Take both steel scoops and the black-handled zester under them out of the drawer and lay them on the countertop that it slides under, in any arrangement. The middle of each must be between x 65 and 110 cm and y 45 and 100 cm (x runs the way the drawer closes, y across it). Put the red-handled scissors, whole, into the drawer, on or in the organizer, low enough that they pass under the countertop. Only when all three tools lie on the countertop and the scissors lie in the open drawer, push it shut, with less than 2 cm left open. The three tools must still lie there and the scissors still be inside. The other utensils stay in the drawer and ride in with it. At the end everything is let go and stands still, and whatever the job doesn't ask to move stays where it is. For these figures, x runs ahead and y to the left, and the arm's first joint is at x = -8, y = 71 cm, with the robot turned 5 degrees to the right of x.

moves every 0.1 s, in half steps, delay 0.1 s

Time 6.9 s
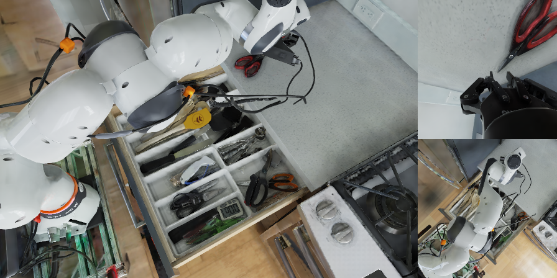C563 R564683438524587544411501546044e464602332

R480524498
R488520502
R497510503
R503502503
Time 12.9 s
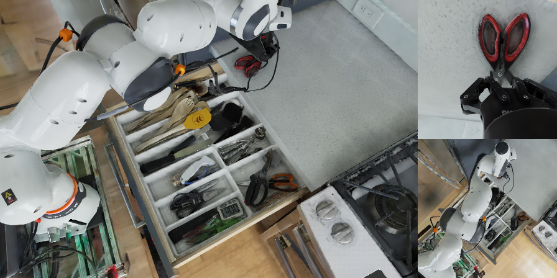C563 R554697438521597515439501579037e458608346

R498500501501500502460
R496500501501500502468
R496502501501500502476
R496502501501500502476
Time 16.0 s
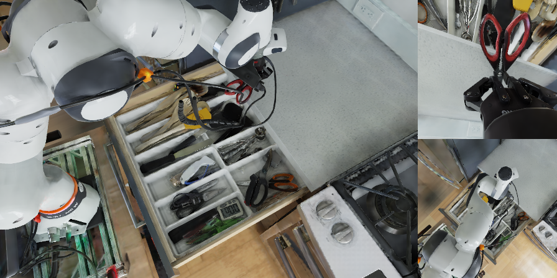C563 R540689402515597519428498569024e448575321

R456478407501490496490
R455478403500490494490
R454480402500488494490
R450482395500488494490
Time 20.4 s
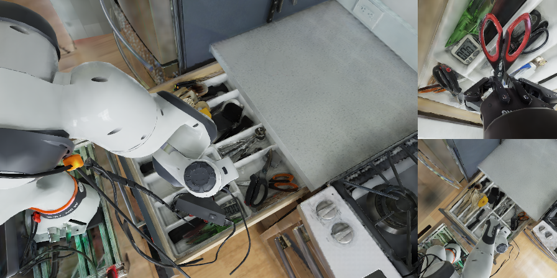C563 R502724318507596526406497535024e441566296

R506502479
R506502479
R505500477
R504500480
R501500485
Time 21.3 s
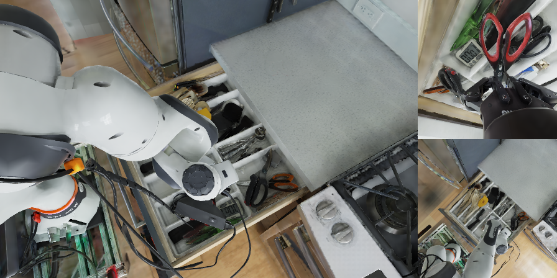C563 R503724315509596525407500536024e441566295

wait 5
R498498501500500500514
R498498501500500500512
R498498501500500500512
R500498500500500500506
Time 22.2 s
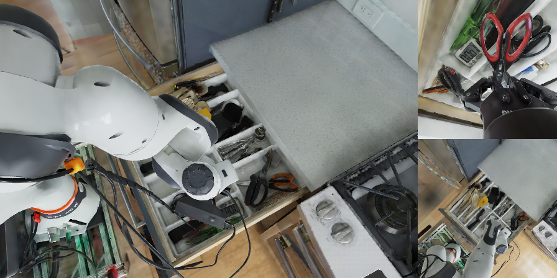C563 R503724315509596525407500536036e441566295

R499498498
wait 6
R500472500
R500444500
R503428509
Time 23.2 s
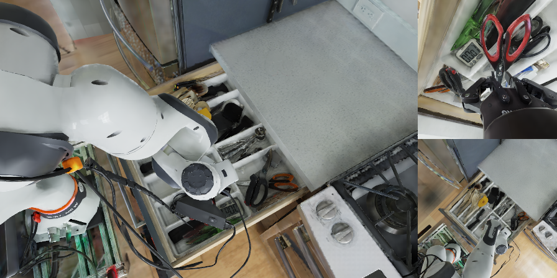C563 R504722315510596524407501536036e439565296

R506420517
R515438533499510504500
R524458547497520505500
R534486562496526508491
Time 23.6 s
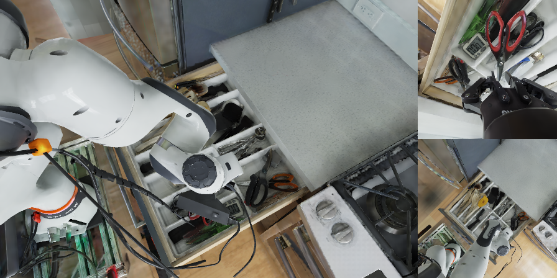C563 R507712319512596524409501540035e432561300

R546506573498530507491
R556516572497530505493
R567526572497530505500
R571534573497532505500
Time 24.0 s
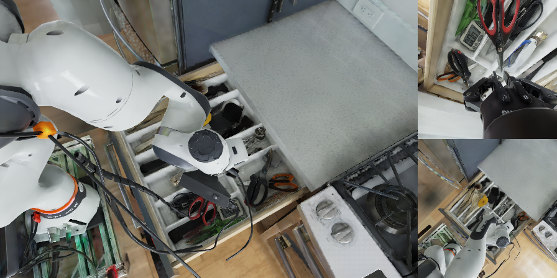C563 R513710330513597521415500553026e433562304

R576540576497532505500
R565540560499526503500
R567540562499526503500
R570542563497528503500
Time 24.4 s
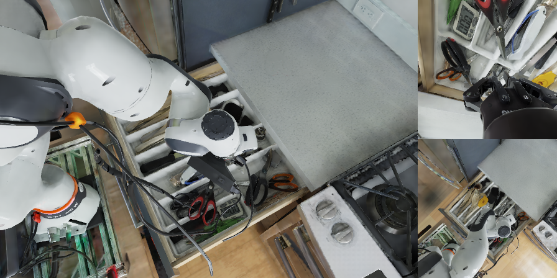C563 R519712339514597519422499562026e438565308

R576542569495530504500
R564538559496524501500
R563540561495524504500
R561540555495526504500
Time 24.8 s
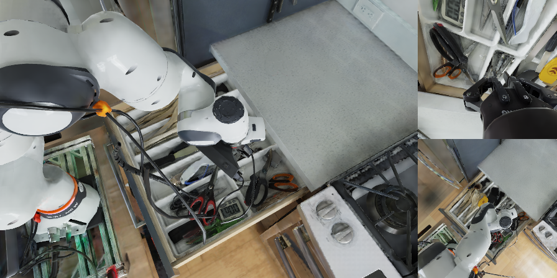C563 R528714349517597517432499573026e443569315

R560540553495524504500
R555540549493522504500
R543538532493516504500
R538534525493512504500
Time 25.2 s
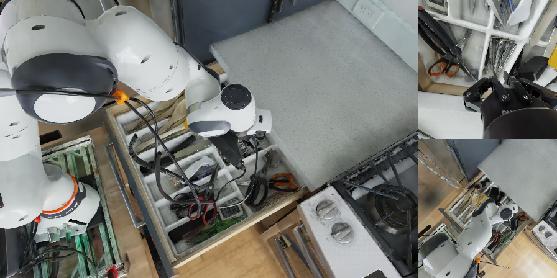C563 R534716357518597515439499580026e446573321

R532532519493510504500
R529530518493510504500
R527530516493510504500
R524530515493508504500
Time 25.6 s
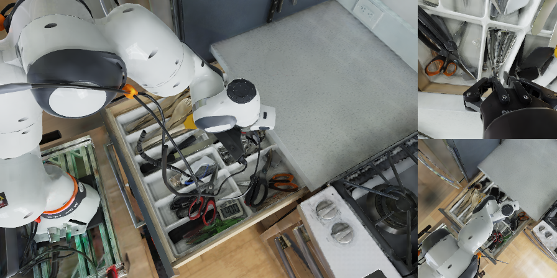C563 R537717360518597514443499582026e448575324

R523530513493508504500
R523530511493506504500
R521528512493506504500
R517528507492504503500
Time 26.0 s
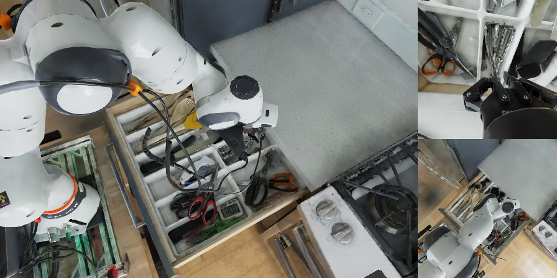C563 R538717362518597514445498584026e448577325

R513526502492504503500
R510526499492502503500
R509526497492502503500
R509524497492500503500
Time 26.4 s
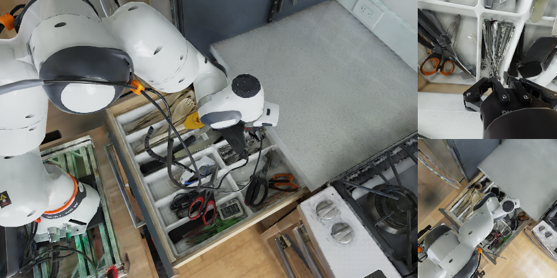C563 R539718362518597514446498584026e449578326

R509524497492500503500
R508522499494500502500
R506516500
R504508501
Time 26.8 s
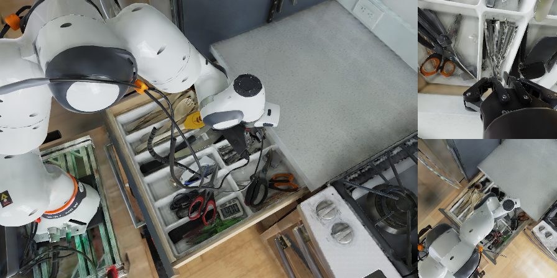C563 R540721362517598511446500584026e450579328

hold
hold
R497496499
R496496499
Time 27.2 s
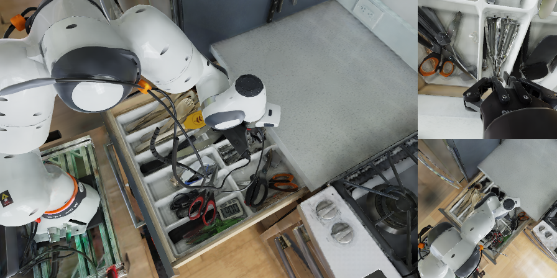C563 R541721362517598510446500584026e450580328

R496496499
R496496499
R496496499
R496496499
R496496499
R496496499
R496496499
R496496499
R496498499
R496498499
R495500497
R496500499
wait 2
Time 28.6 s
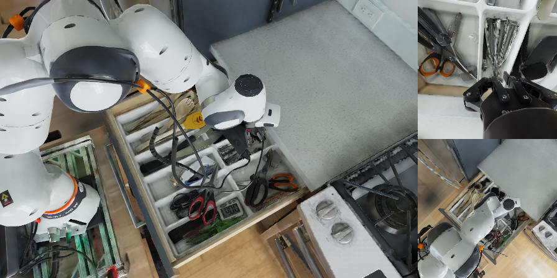C563 R540721362517598510446500584026e450580328

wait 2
R501516504499500503500
R500528506
R503538508497500505500
R504538507
R511540507
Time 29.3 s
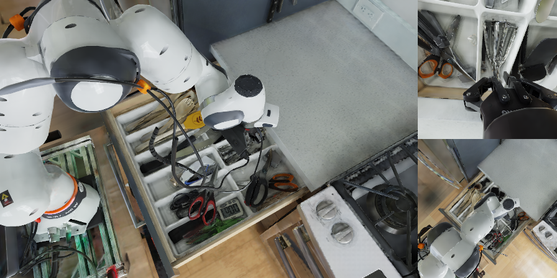C563 R538723362515598510446500584026e451580328

R518538509
R523536511
R525536511
R525532511
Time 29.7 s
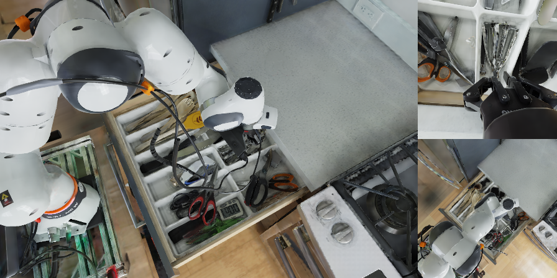C563 R538726362514599509446500584026e452582329

R525532511
R525532511
R525530511
R524526509
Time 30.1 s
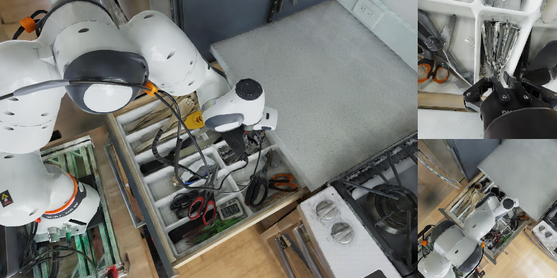C563 R538728362513599509446500584026e453583330

R524522509
R524518509
R524518509
R523518507
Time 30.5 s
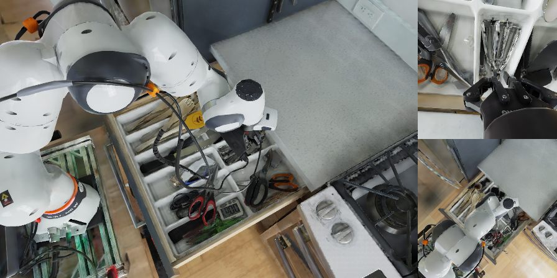C563 R538728363513599509446500584026e454584330

R519516506
R514514504
R509508501
R504502501
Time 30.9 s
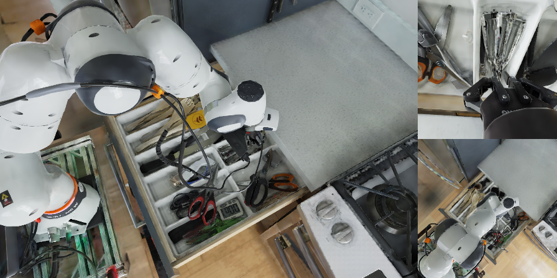C563 R541731363514599509446500584026e455586331

hold
R497494499
R497496499
R496496499
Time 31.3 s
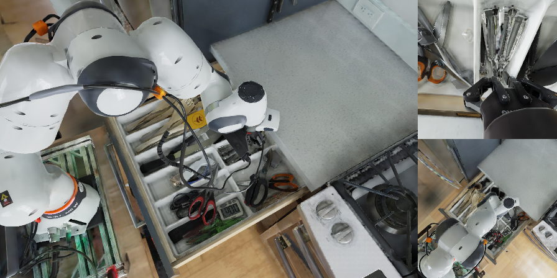C563 R541731364515598509446500584026e456587331

R496496499
R496496499
R497496499
R497496497
R497496497
R497496497
R497496499
R497496499
R496496499
R495498497
R495498497
R495500497
R495500497500500500473
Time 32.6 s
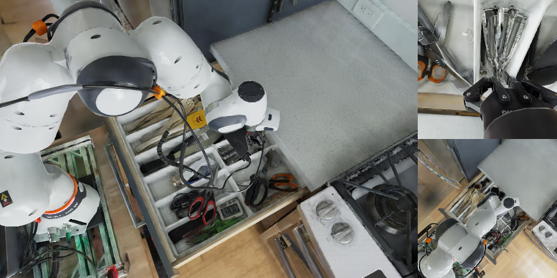C563 R541731364515598509446500584026e455587331

R497500499500500500473
R498500501500500500475
R500500500500500500485
R500500500500500500488
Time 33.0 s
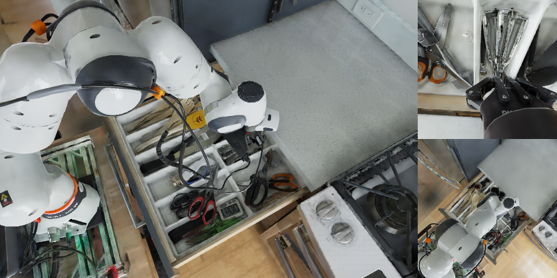C563 R541731363515598509446500584012e455586330

R500500500500500500488
R501500502500500500488
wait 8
R497476499499500503490
R495454497496500506490
R487434494493502511490
R479422488492502513490
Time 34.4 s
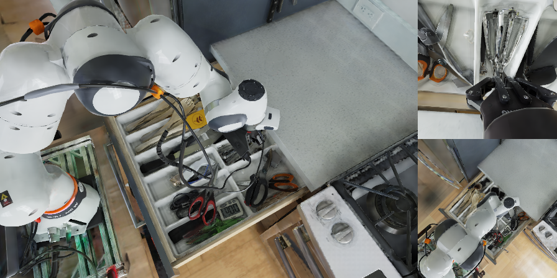C563 R541727363513599508446500584012e453584330

R462426481493502511490
R447438474492502509490
R425452460492500509490
R414460451492500509490
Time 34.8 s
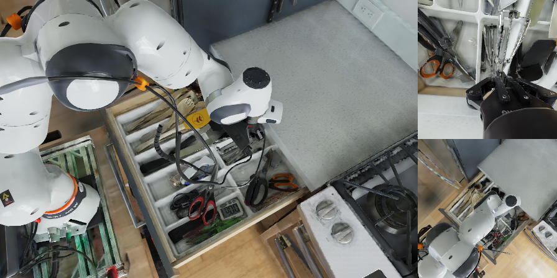C563 R536718361508599506446500584011e448577327

R432470460494500506490
R444460466496502506490
R452448472
R468426479
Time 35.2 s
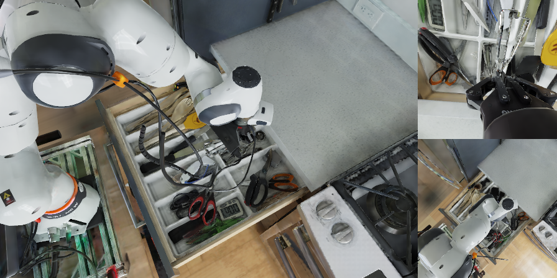C563 R527714356506600504446500584011e441571324

R478406486500502500490
R491382492499504498490
R499366496501504497490
R506372506501504497490
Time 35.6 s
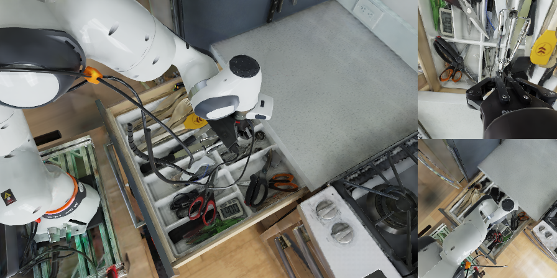C563 R526699356507600504447500585011e434565320

R513382514501504497490
R529408528501504497490
R544430542
R559458556499504498490
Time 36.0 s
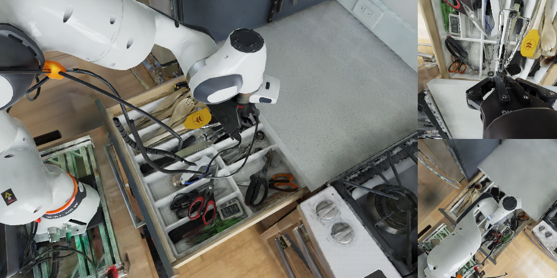C563 R528683359509599506449500586011e428561316

R571480567
R573496566499504498490
R579510572
R583516577
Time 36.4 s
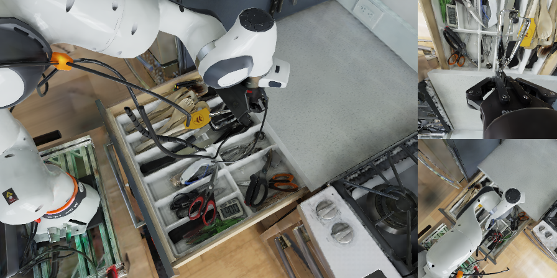C563 R536679368512599506450500587011e431563320

R587516582500504500490
R571514567
R570514569
R573512572500502500490
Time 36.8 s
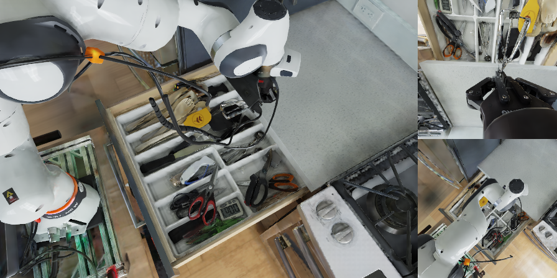C563 R545680376513599506451501587011e438569325

R579510583
R566510571
R569514572501502502490
R572514575502502499490
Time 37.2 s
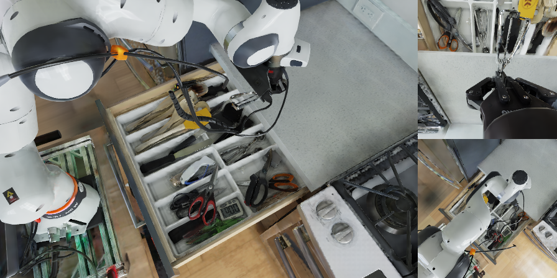C563 R552680384514599506452501588011e443574329

R579514583
R564514569
R567518572503502501490
R571520577502504499490
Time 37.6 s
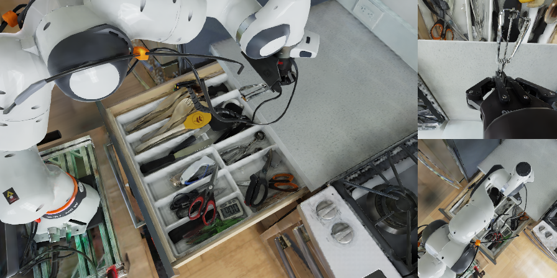C563 R560680392515599507453501588011e449582333

R562518570
R559532569
R553544562
R543542551
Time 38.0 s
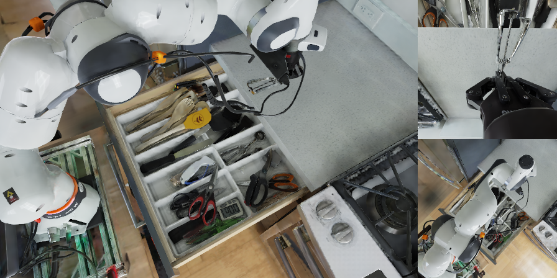C563 R567682399516598507454501589011e454590337

R534548543
R526546533
R520544529
R515540526
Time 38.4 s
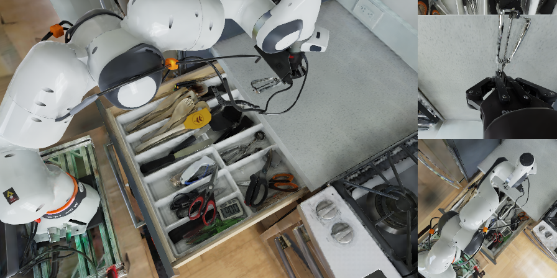C563 R570687402516598507455502589011e458597340

R512534523
R509526520
R508524518
R508526516
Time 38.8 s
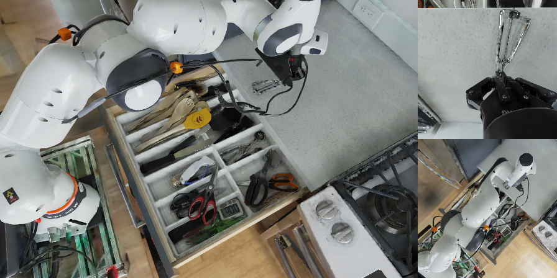C563 R571690403517598506455502589011e459601341

R506528517
R506530517
R506524517
R506520517
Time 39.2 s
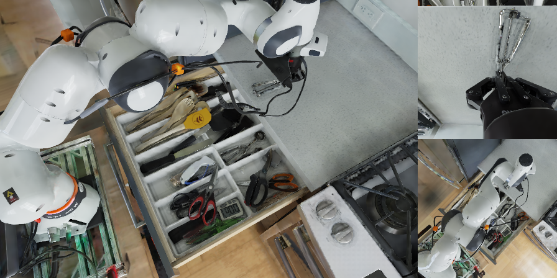C563 R571693403516599506455502589011e459602341

R506514517
R506512517
R506512517
R506512517
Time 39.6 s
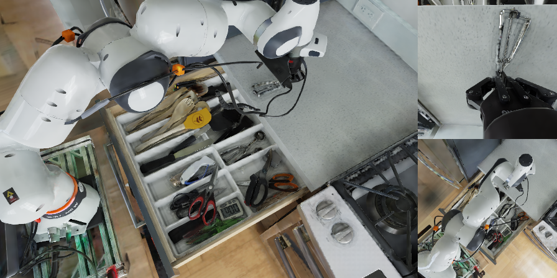C563 R572693403516598506455502589011e460603341

R504512513
R503510509
R502506506
hold
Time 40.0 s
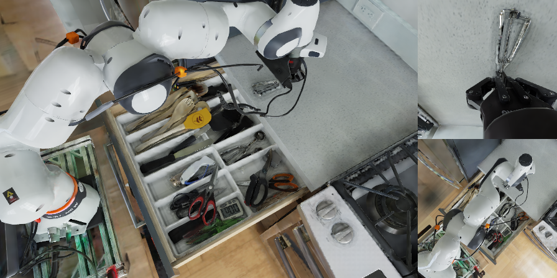C563 R572695405516598507455501589011e460605342

hold
R496498499
R496498499
R497498499
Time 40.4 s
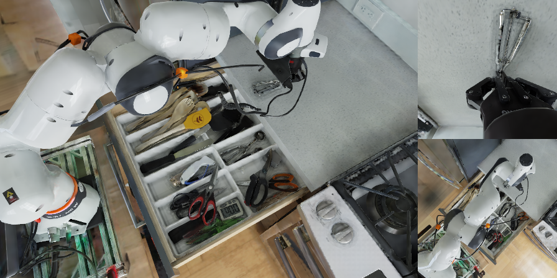C563 R572695405515599508455500589011e461606342

R497498497
R497498497
R497498497
R497498497
R497498497
R497498497
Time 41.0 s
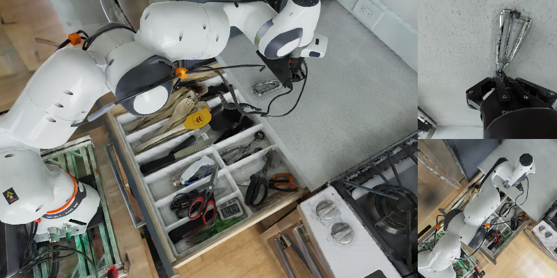C563 R573695405515599508454500589011e461606342

R497498497
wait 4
R497498499500500500516
R497500499500500500516
R497500499500500500516
R498502501500500500509
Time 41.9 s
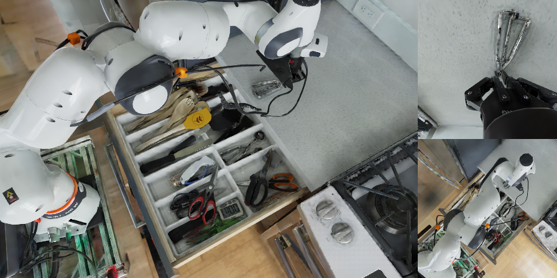C563 R572694405515599508454500589026e461605341

hold
R500504500
hold
hold
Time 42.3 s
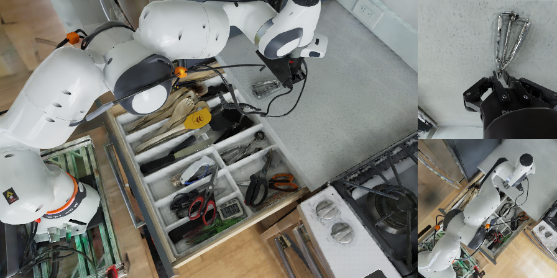C563 R572694405515599507454500589027e460605341

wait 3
R498474501
R496448499
R489430491
R478422480
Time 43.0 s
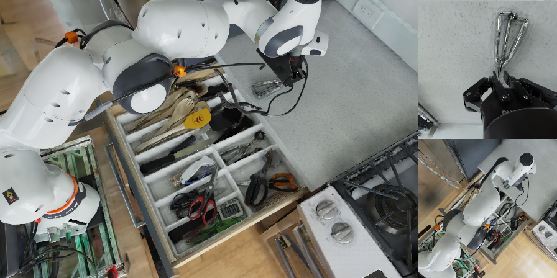C563 R573688405517598509454500589027e459601340

R462438462499498503500
R450456447497494505500
R440480428497492505500
R438496416499492503500
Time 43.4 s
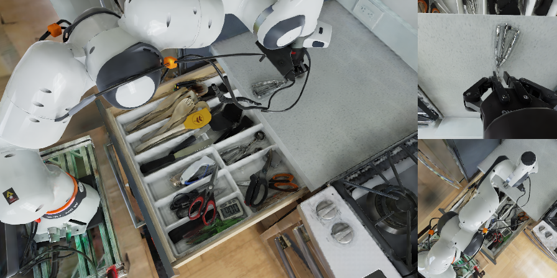C563 R568681399515598509452500588027e455591337

R442504422501492502500
R438506422501492502500
R434504423503492501500
R431504420503490501500
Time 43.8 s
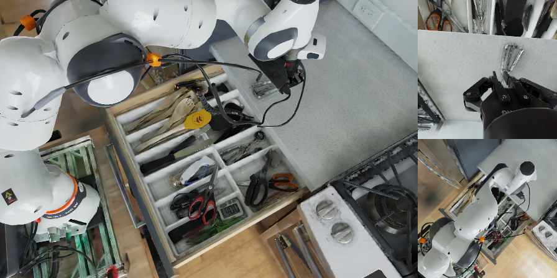C563 R560683387514599509448500585027e450581331

R446500440503492501500
R447498438503492501500
R447498436504492501500
R444500428504492499500
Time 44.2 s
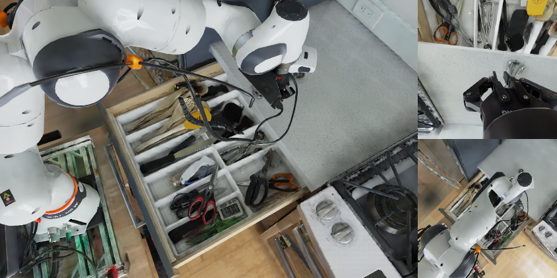C563 R552684378512599510444498583027e444574326

R457498443502494499500
R457498441502494499500
R455500441504492499500
R460504444504492499500
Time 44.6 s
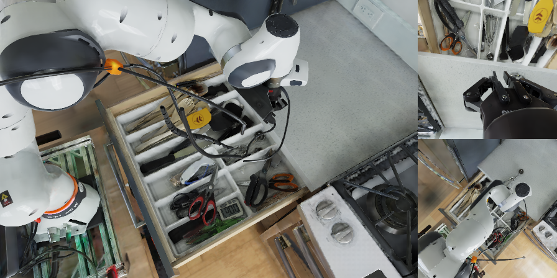C563 R545686368511599511441498581027e440569321

R461516441504492499500
R466528444504492499500
R474550456503494497500
R484568465
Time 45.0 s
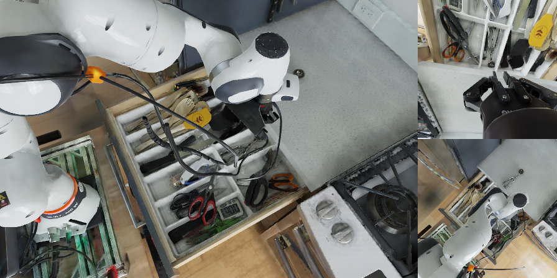C563 R539691359510599512438497579027e438566318

R496552482
R509560497
R523570505
R530584509
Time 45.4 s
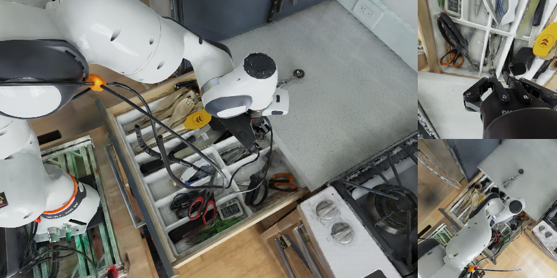C563 R536699357510599512438497578027e440568318

R533596510
R535594509
R538582512
R541568514
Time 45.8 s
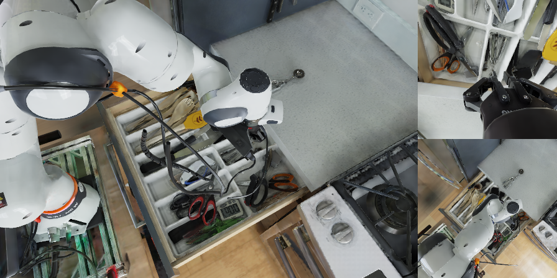C563 R535713357510599512438497578027e446573321

R543546515
R541538516
R541532514
R539530514
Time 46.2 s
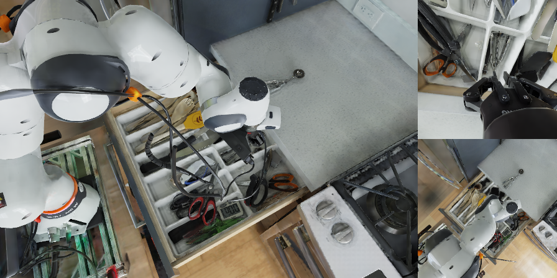C563 R536718357510599512438497578027e449576322

R539530514
R538530512
R536530513
R536530513
